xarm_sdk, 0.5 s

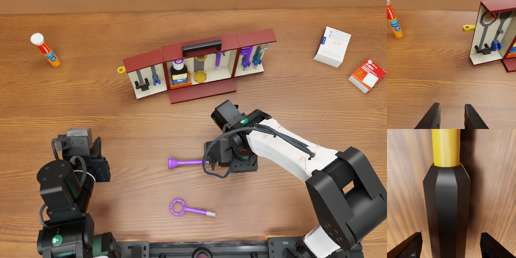R 244 -97 38, 1 -6 -100, 100 2 1, 53. L 249 262 201, 87 -1 -49, 0 -100 2, 21. Camera 31 36 919, 32 -1 -95, -3 -100 0
right.set_servo_cartesian([243.6, -97.3, 37.6, 179.2, 3.2, 90.8])
right.set_gripper_position(468)
left.set_servo_cartesian([249.1, 262.4, 200.6, 177.8, -60.3, 1.9])
left.set_gripper_position(183)

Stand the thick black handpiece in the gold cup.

right.set_servo_cartesian([242.6, -99.1, 20.3, 179.4, 3.3, 90.9])
right.set_gripper_position(480)
left.set_servo_cartesian([249.0, 262.4, 200.4, 177.8, -60.3, 1.9])
left.set_gripper_position(174)
